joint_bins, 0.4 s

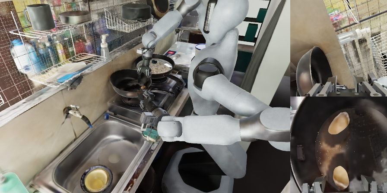R joints -104 -73 60 101 99 -23 -37, 444 -33 339, 3 32 -95, 98 -17 -3, 63. L joints 154 -51 -95 -134 -124 27 37, 299 271 487, 79 -61 1, -22 -27 94, 30. Camera -82 953 998, 37 -73 -57, -89 -46 0

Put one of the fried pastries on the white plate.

124 127 129 128 132 127 132 182 128 128 128 128 128 128 128 88
